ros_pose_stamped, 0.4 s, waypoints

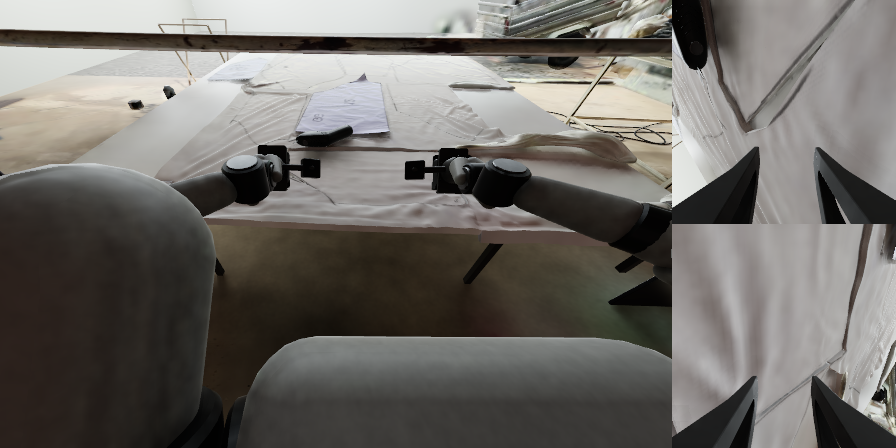R 587 -207 53, 75 0 -66, 66 -1 75, 36. L 590 205 56, 75 0 -66, -66 0 -75, 36. Base. Camera 63 61 409, 70 0 -72, 0 -100 1
right_pose: {position: {x: 0.5873, y: -0.2067, z: 0.0531}, orientation: {x: 0.647, y: 0.643, z: 0.290, w: 0.290}}
right_gripper: {position: 0.0357}
left_pose: {position: {x: 0.5898, y: 0.2051, z: 0.0556}, orientation: {x: -0.644, y: 0.644, z: -0.290, w: 0.293}}
left_gripper: {position: 0.0359}
base: {forward: 0.0000, left: 0.0000, turn_left: 0.000}

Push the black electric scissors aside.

right_pose: {position: {x: 0.5874, y: -0.2069, z: 0.0531}, orientation: {x: 0.648, y: 0.641, z: 0.290, w: 0.292}}
right_gripper: {position: 0.0363}
left_pose: {position: {x: 0.5900, y: 0.2051, z: 0.0558}, orientation: {x: -0.646, y: 0.639, z: -0.295, w: 0.296}}
base: {forward: 0.0199, left: -0.0036, turn_left: 0.000}
